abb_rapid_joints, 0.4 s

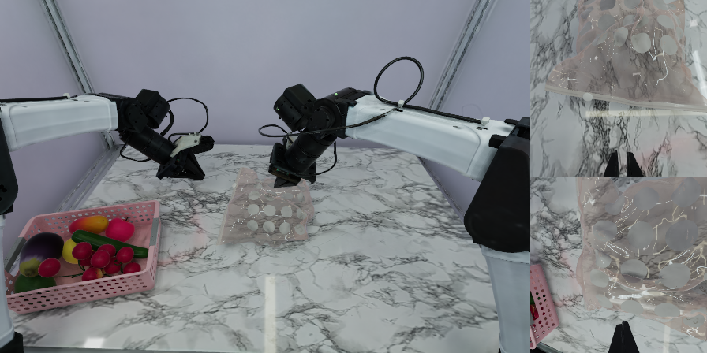R joints 43 124 116 -57 -8 49, 371 -33 163, 23 39 -89, -3 -91 -41, 0. L joints -17 118 99 -50 38 68, 416 162 145, 9 -67 -74, -99 -1 -11, 9. Camera -89 2 574, 76 -1 -65, 0 -100 2
T_ROB_R: MoveAbsJ [42.6,123.8,116.4,-57.1,-8.2,48.9], vmax, fine, tool0;
T_ROB_R: g_MoveTo 0.0;
T_ROB_L: MoveAbsJ [-17.0,117.7,98.6,-50.3,38.2,67.6], vmax, fine, tool0;
T_ROB_L: g_MoveTo 9.1;

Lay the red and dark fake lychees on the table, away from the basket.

T_ROB_R: MoveAbsJ [35.0,110.7,102.6,-57.9,-8.8,40.1], vmax, fine, tool0;
T_ROB_L: MoveAbsJ [-14.4,102.3,86.6,-51.7,36.9,61.0], vmax, fine, tool0;
T_ROB_L: g_MoveTo 69.7;
